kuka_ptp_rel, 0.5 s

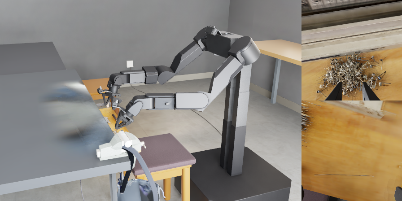R joints -52 8 8 -40 -12 16 75, 644 -233 41, 28 7 -96, 26 -97 0, 99. L joints 49 -3 -29 46 23 8 -49, 687 102 51, 65 -12 -75, -18 -98 0, 22. Camera 1087 1681 787, -33 -88 -34, -94 35 0

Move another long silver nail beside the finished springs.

R: PTP_REL {A1 -0.29, A2 -1.05, A3 1.01, A4 5.44, A5 1.28, A6 -0.37, A7 -5.23}
L: PTP_REL {A1 -10.00, A2 -7.20, A3 0.97, A4 21.21, A5 -0.18, A6 2.95, A7 -8.72}
L: GRIP(22.8)
